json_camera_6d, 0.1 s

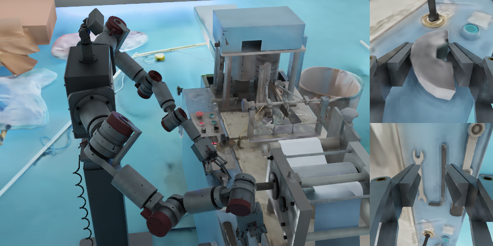R 236 411 1497, 18 68 71, -97 25 0, 31. L 169 247 1857, 53 82 -20, -76 36 -55, 41. Camera 1267, 0 -83 -56
{"right": {"position": [0.236, 0.411, 1.497], "rotation": [0.171, 0.686, -0.707, -0.969, 0.246, 0.005], "gripper": 0.031}, "left": {"position": [0.169, 0.247, 1.857], "rotation": [0.379, -0.443, -0.813, -0.757, 0.358, -0.547], "gripper": 0.041}}

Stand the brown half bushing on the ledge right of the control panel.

{"right": {"position": [0.235, 0.410, 1.497], "rotation": [0.173, 0.685, -0.707, -0.969, 0.247, 0.003], "gripper": 0.031}, "left": {"position": [0.169, 0.247, 1.857], "rotation": [0.380, -0.442, -0.813, -0.756, 0.358, -0.548], "gripper": 0.000}}
